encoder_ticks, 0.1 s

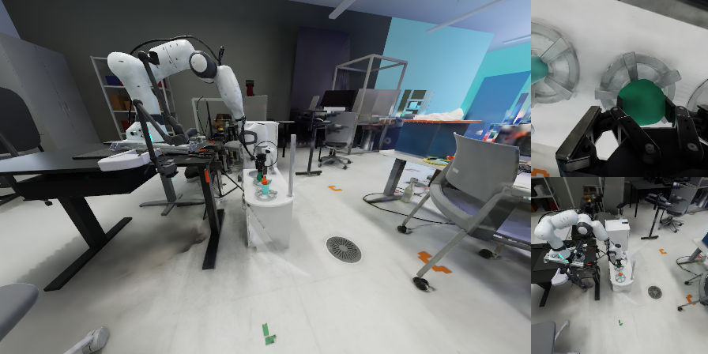R joints 1 72 -1 -91 -1 163 -18, 609 1 53, 0 0 -100, -33 95 -1, 56. Camera 539 -938 453, 10 91 -39, 99 -10 0
2055,2863,2039,1013,2039,3901,1845,56

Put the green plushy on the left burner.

2052,2873,2042,1030,2037,3890,1839,79
